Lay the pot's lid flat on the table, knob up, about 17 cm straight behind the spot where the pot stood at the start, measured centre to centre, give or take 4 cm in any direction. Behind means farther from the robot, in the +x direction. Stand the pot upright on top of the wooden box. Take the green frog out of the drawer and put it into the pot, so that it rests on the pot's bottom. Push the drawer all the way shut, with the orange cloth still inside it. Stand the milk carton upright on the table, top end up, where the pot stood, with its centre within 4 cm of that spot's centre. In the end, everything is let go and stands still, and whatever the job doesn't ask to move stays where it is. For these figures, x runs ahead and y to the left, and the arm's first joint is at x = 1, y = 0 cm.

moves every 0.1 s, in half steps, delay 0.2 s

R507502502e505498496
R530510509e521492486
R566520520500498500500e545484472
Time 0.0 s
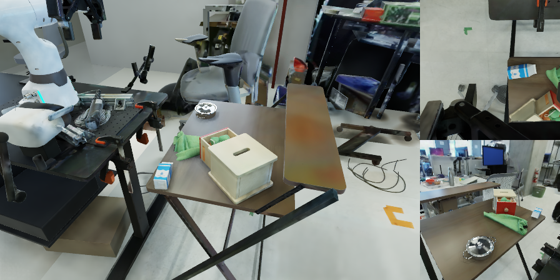C535 R427545411502597477528521594088e328459490

R609536534502496499500e577476454
R652554553504496499500e614472439
R685576576506496500500e649472429
R709600601509494501500e683480428
R722626633511494502500e708494434
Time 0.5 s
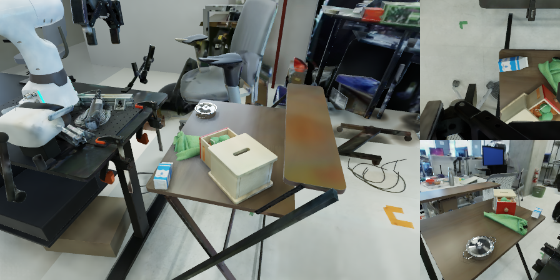C535 R443551419504597478525521595088e337457485

R666598599509496501500e663502452
R662614620510498503500e672518464
R658630646513498500500e678534477
R662656694517498500500e692552491
R623624654513498500500e651546496
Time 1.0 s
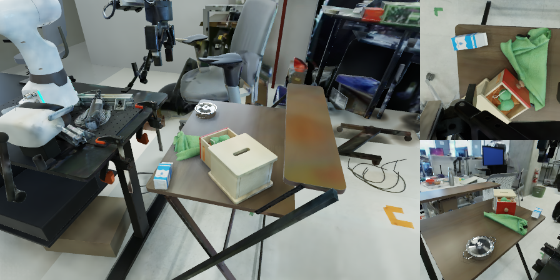C535 R476575446504599484519515597088e368458477

R609640670513498502500e654560510
R593646677514500504500e649572521
R580658701518502502500e648584531
R559620653513502502500e611568527
R545618648514504504500e602572531
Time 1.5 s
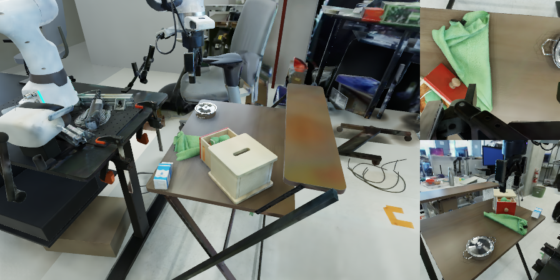C535 R491599478503600492515508599088e391466479

R534604628511504502500e585568532
R526592618511506502500e572562530
R520570595509506501500e555550525
R518542557506506500500e535534515
R519516525504504499500
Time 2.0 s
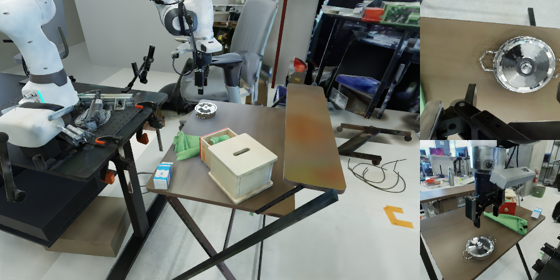C535 R494620503499600499515502599088e406476484

R519500506
R516492503
R511494502
R509496501
R506496500
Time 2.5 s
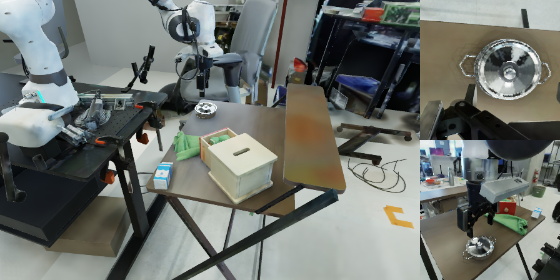C535 R495622507500600500515500599088e410480485

R504498501
hold
hold
hold
hold
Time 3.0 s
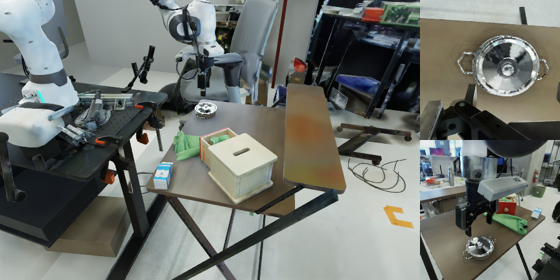C535 R496622507500600500517500599088e411481485

R502532499
R504562499
R506566500
R508572499
R511570501
R511554501
R511540501
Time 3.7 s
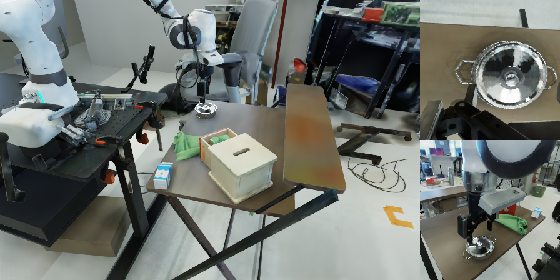C535 R496632507499600501518499598088e414485485

R509522501
R509510501
R507502502497498497460
R506498500497498497460
R504498501497498497460
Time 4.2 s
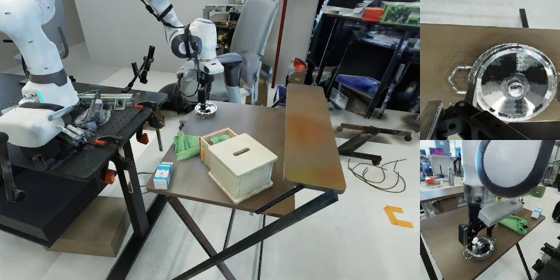C535 R496637507499600502518498598086e417489486

R504498501495498498460
R502500499495498498460
R502500499497498499460
R500500500497498499460
R501500497500498500462
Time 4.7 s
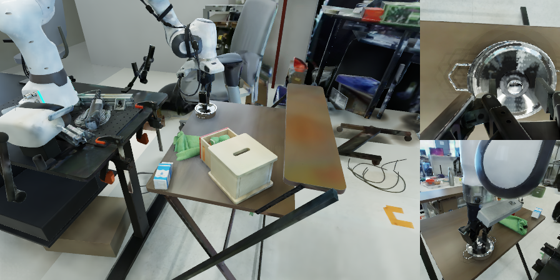C535 R497637507500600501518500598038e417489486

R501500496500500500471
R499500498500500500481
R499500498500500500483
R499500498500500500483
R499500498500500500483
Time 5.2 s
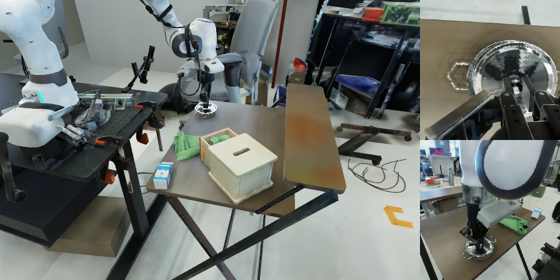C535 R497637507500600500517500599016e417488486

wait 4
R498468501
R498434501
R498436501
R494444500
R484462501
R477478502
R475486502502500506490
R478488503502500506490
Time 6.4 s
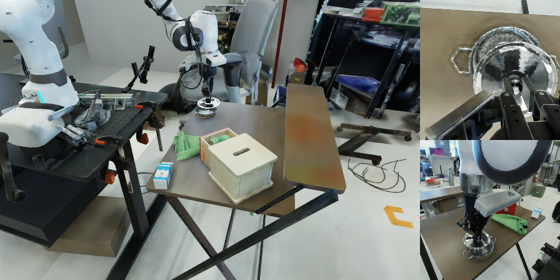C535 R500630506502600500517500599016e415485486

R482486504
R488488502
R494490500
R498496501
hold
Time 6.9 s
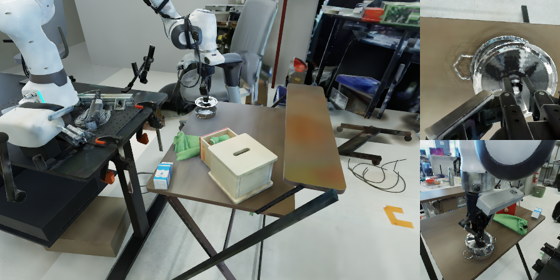C535 R497628506500600500517500599016e414484486

R501504502
R501504504
R503504501
R503504501
R504504501
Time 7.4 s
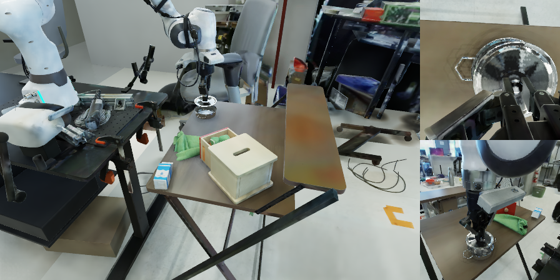C535 R496628507500600500517500598016e413483485

R504504501
R504504501
R504504501
R533504491
R561504481
R563504480
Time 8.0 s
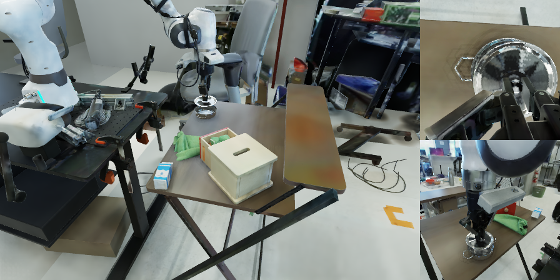C535 R497628506500600500517500599016e414485485

R580506474
R588510474
R595510474
R603512473
R607514472
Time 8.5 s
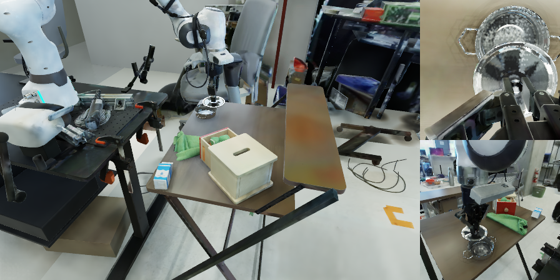C535 R510627501500600501517499599016e418490483

R605514474
R607520474
R609526473
R605530474
R590546478
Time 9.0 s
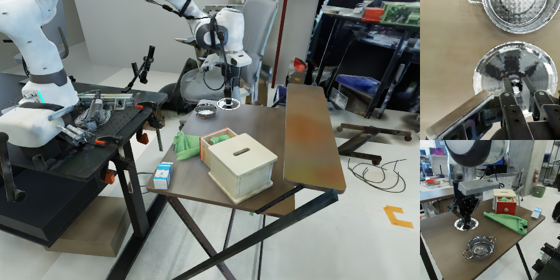C535 R526628496500600501517499599016e424501482

R571558484
R554562490
R544558493
R534544495
R526534495
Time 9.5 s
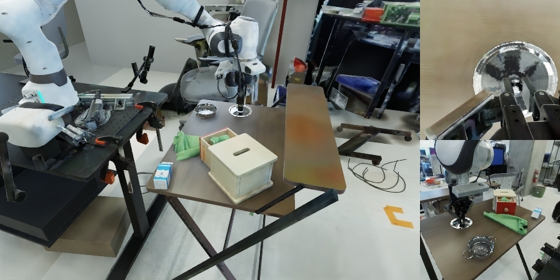C535 R535636494500600501517499599016e430514481

R520528497
R516524497
R512524498
R510522499
R510522499
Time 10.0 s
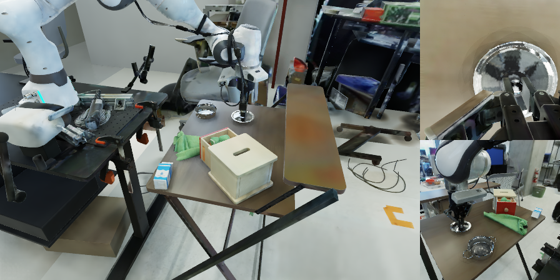C535 R537640493500600502517498599016e431519481

R510522499
R510518499
R510514499
R510508499
R508506499
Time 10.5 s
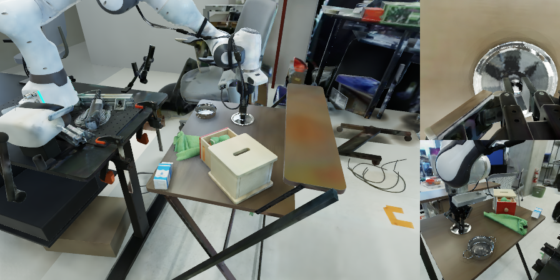C535 R537643493499600502517498598016e432522481

R508504499496500499523
R508506499496500499523
R506506500496500499523
R504506499496500499515
R502504499496500501506
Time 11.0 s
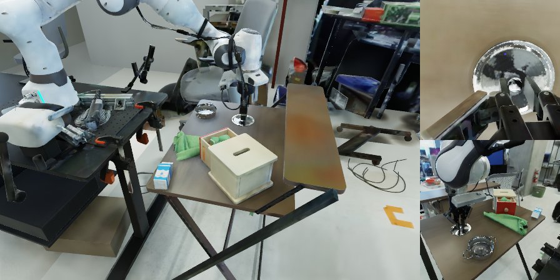C535 R538643493500600501517499599037e432523482

hold
hold
hold
hold
hold
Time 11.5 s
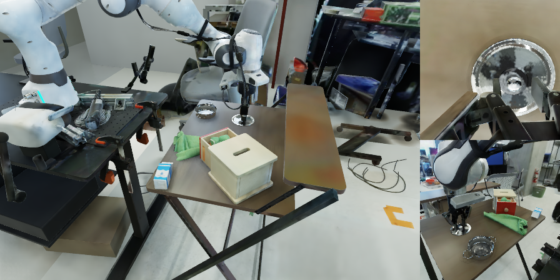C535 R538643493499600500516500599040e432524483

hold
hold
hold
hold
hold
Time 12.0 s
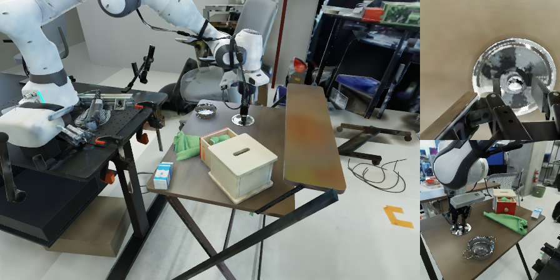C535 R538643493499600500517500599040e432523483

hold
R496466499
R494434500
R479418501500492500527
R461410503500486500527
R434426506501470502524
R415444506501456502515
R401462507501448502506
R392474506502444499500
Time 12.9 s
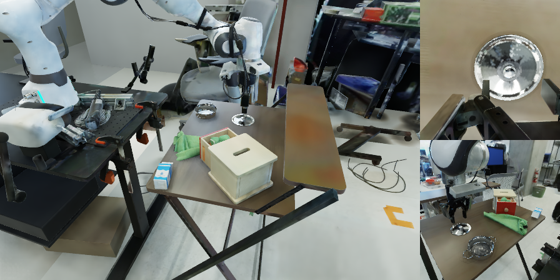C535 R535631494499600499505501600066e429512482

R386480506502442499500
R384480506504442499500
R390478506503444497500
R401476507503450497500
R413476505503456497500
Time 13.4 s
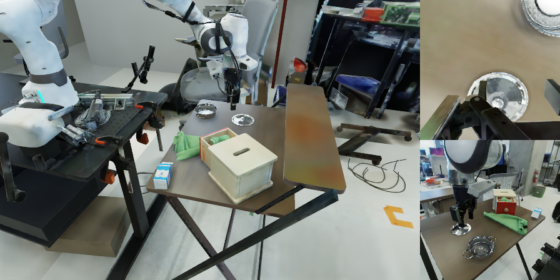C535 R519631496498600499474500597066e424499479

R436478503501468497500
R446478502502472495500
R456480502502476495500
R459482504502478495500
R463484502502478495500
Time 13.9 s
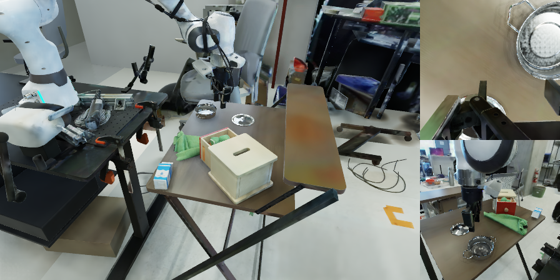C535 R510630496498600499459500591066e420493477

R465484502502480495500
R466484501502480495500
R468484500502480495500
R473484501502484495500
R479484501502486495500
